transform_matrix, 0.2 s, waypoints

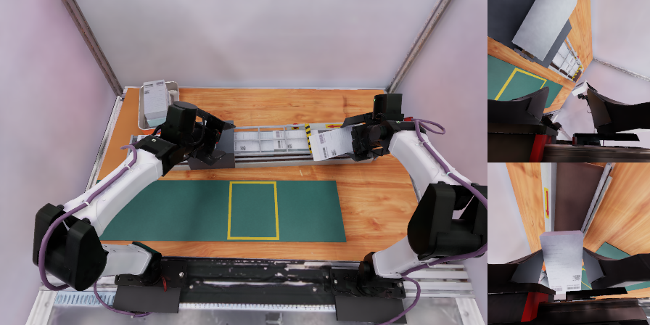R 406 -278 135, 56 -2 -83, -80 -26 -53, 79. L 347 105 204, 67 -38 -63, 54 -33 77, 86. Camera -111 20 855, 50 4 -86, 5 -100 -2
right matrix: 0.201 -0.805 0.558 0.406 -0.966 -0.257 -0.023 -0.278 0.162 -0.535 -0.829 0.135; gripper: 0.079
left matrix: 0.505 0.542 0.672 0.347 0.863 -0.327 -0.385 0.105 0.012 0.774 -0.633 0.204; gripper: 0.086

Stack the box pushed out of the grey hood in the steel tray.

right matrix: 0.134 -0.919 0.372 0.409 -0.951 -0.225 -0.213 -0.305 0.280 -0.325 -0.904 0.132; gripper: 0.066
left matrix: 0.324 0.713 0.622 0.342 0.937 -0.333 -0.106 0.160 0.131 0.617 -0.776 0.176
